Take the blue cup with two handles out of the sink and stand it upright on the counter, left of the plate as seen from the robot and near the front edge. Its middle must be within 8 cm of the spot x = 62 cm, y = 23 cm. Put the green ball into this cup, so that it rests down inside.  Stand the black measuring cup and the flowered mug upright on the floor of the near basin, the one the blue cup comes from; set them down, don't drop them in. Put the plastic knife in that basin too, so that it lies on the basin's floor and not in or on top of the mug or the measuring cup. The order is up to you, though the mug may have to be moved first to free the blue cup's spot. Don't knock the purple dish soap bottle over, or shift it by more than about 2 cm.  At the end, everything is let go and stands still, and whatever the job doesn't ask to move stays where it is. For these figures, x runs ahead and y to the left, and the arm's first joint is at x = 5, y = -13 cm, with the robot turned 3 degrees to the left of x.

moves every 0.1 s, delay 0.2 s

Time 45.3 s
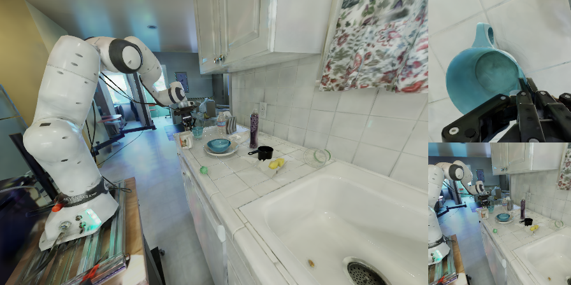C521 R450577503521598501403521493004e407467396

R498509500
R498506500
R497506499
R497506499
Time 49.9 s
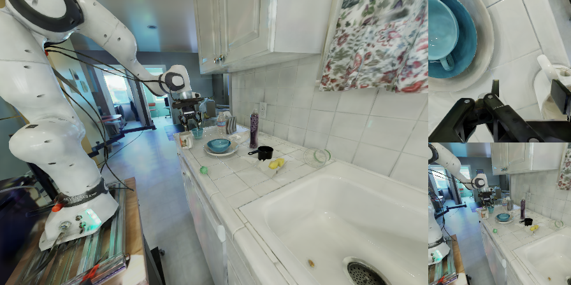C521 R464560451513599498401513499061e388447366

R506502467502498502500
R507502466502498502500
R507502465502498502500
R508503461502498503500
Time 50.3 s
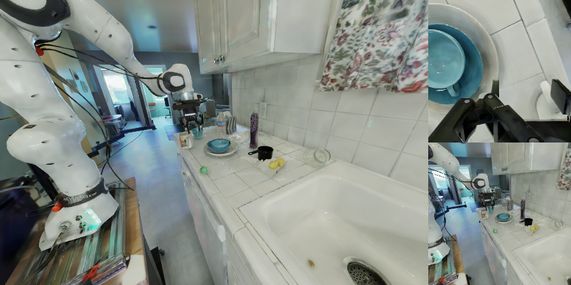C521 R467561439511599498401511500061e384446363

R507502468503498502500
R507502467503498502500
R508502465503497502500
R509502461502497503500
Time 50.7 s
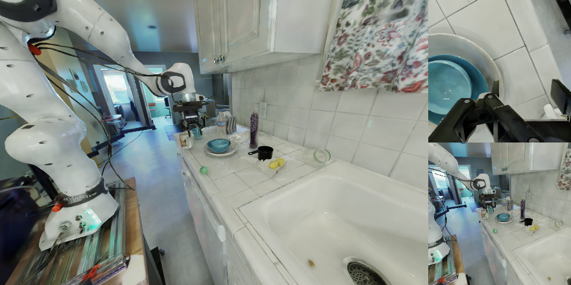C521 R470562427509600498400509501061e382445360

R508501469502498502500
R508501468503498502500
R508501466503498503500
R509502461503498503500
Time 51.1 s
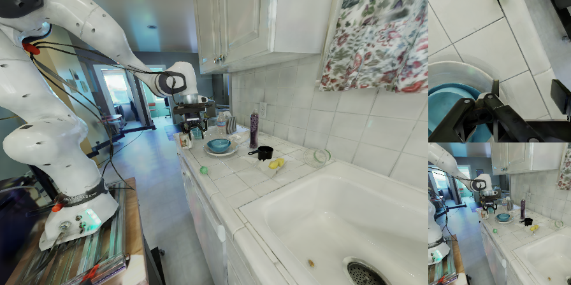C521 R473563415507600498400507501061e380445357

R508501468502498502500
R508503467502498502500
R508505467502498502500
R509506464502498503500
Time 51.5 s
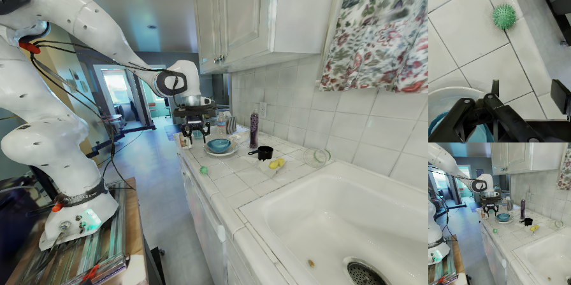C521 R476564404505600498400505502061e379445355

R509505469502498502500
R508509475502498502500
R506512483502497502500
R505515488502497501500
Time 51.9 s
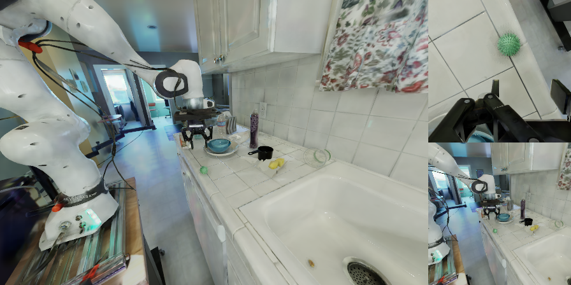C521 R478566393502600498400503503061e379445353

R506516491502497501500
R507515493502498501500
R508513494502498501500
R508512495502498501500
